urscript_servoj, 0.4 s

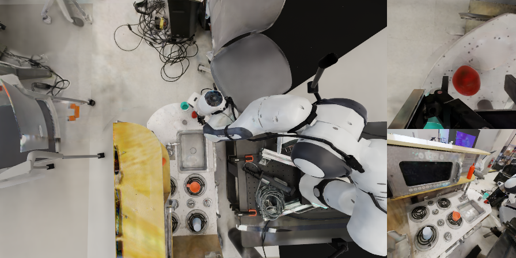R joints -47 60 12 -98 -7 163 -46, 541 -356 45, 14 5 -99, -19 98 2, 74. Camera 565 -215 1078, 0 -6 -100, -100 0 0
servoj([-0.8225, 1.0546, 0.2027, -1.7126, -0.1181, 2.8534, -0.7978])
rq_move(41)

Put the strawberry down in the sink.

servoj([-0.7997, 1.1395, 0.1904, -1.6256, -0.1195, 2.8814, -0.7862])
rq_move(40)
